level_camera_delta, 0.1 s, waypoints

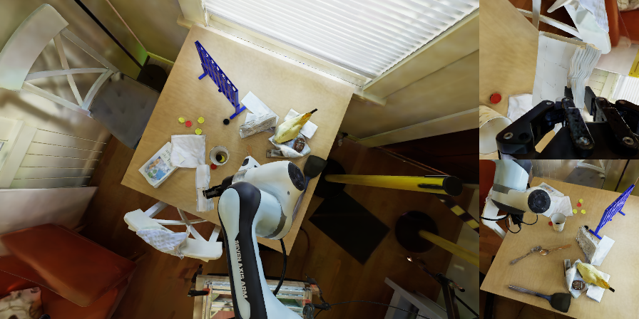R -108 674 -70, -69 71 -18, -69 -71 -17, 21. Camera 962, 0 100 6, 100 0 0

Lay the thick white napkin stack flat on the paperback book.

R410520520500497500479
